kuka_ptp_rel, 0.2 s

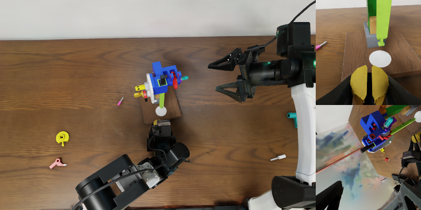R joints -1 99 117 -84 -54 49, 351 -120 373, 24 80 -54, -50 -38 -78, 69. L joints -56 109 34 35 -55 -30, 319 31 62, 93 10 -36, 8 -99 -8, 36. Camera 50 42 932, 38 -1 -93, -3 -100 0

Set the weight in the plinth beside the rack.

R: GRIP(69.6)
L: PTP_REL {A1 0.75, A2 8.58, A3 5.59, A4 4.54, A5 -1.79, A6 1.63}
L: GRIP(0.0)
